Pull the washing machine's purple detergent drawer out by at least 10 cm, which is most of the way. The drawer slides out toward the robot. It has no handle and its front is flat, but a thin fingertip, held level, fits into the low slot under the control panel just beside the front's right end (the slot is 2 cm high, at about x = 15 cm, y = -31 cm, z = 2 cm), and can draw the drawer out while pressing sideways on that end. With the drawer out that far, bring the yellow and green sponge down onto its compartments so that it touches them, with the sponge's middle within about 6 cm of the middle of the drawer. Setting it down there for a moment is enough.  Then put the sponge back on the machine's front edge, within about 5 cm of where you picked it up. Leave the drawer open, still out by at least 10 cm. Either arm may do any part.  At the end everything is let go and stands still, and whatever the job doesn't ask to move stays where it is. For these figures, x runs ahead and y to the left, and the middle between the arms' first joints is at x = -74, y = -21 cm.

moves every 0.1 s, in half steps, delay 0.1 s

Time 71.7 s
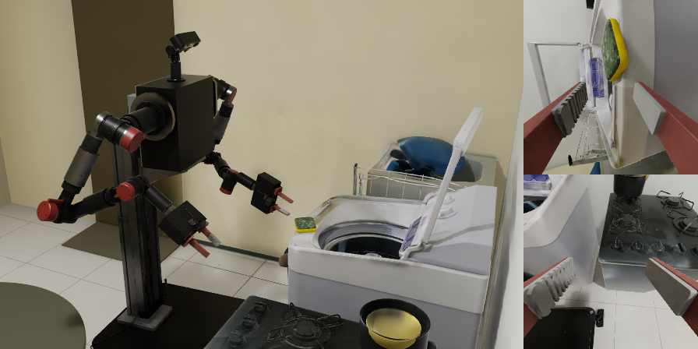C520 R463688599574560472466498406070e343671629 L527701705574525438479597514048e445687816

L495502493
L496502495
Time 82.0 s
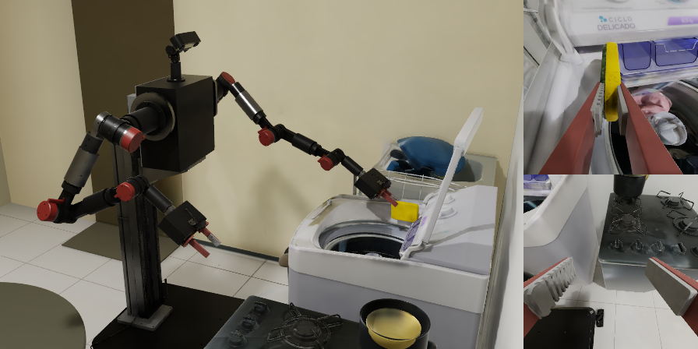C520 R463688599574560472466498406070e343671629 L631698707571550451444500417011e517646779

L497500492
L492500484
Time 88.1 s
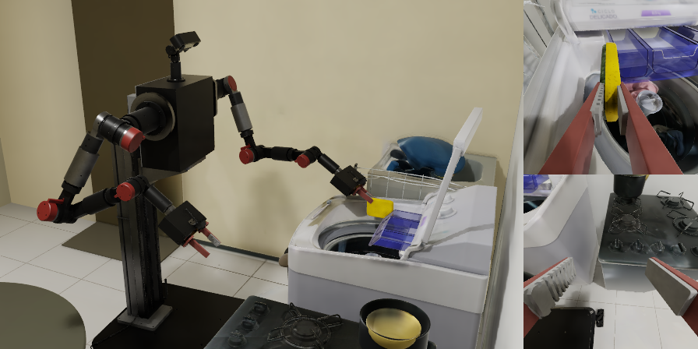C520 R463688599574560472466498406070e343671629 L608697713572550452445500417011e496671788

L491500499
L492500501
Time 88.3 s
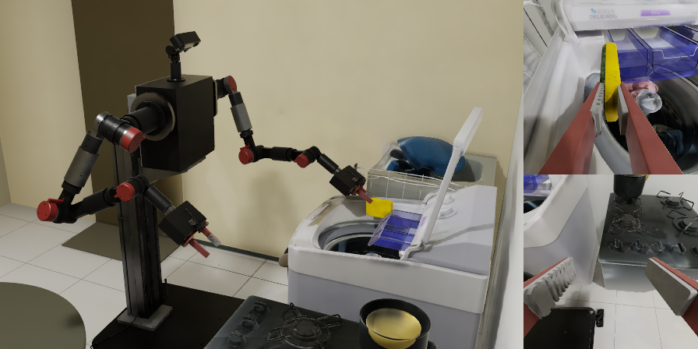C520 R463688599574560472466498406070e343671629 L608697713572550452445500417011e495672789

L492502501
L492500501
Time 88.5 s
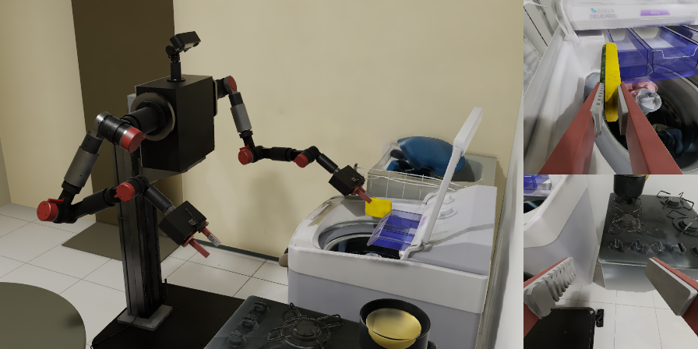C520 R463688599574560472466498406070e343671629 L607697714572550452445500417011e495672789

L491500499
L495502498
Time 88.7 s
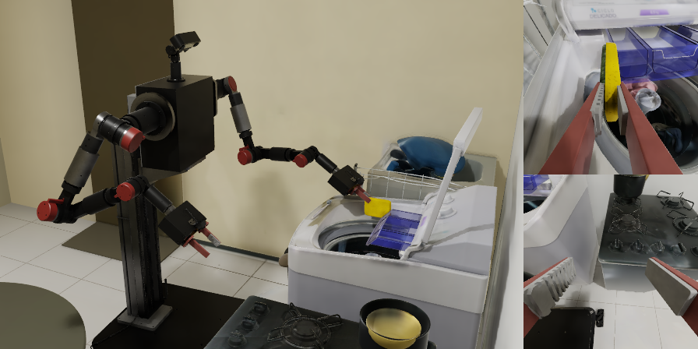C520 R463688599574560472466498406070e343671629 L606697714572550452445500417011e494673789

hold
hold
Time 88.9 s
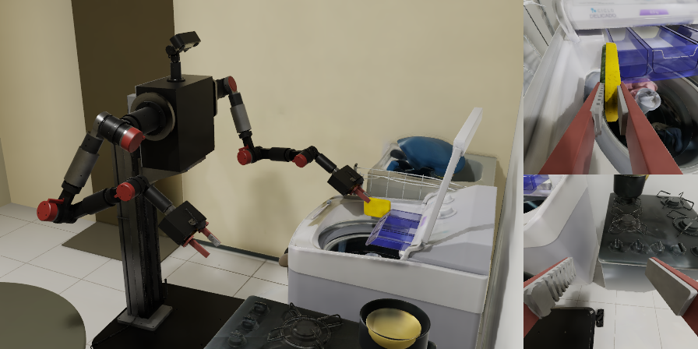C520 R463688599574560472466498406070e343671629 L606697714572550452445500417011e494673789

L497498497
L500500500
L500500500
hold
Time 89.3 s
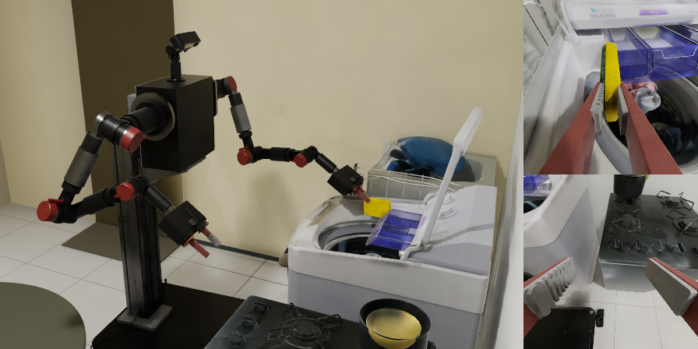C520 R463688599574560472466498406070e343671629 L606697714572550452445500417011e494673789

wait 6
L499494509
L499490520
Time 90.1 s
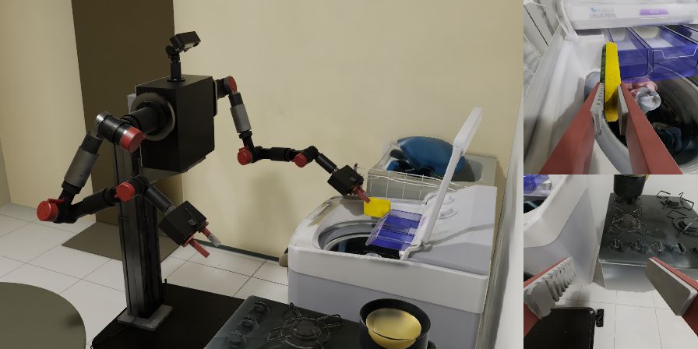C520 R463688599574560472466498406070e343671629 L606697715572550452445500417011e494673790

L497484516505502496490
L496482508508506493490
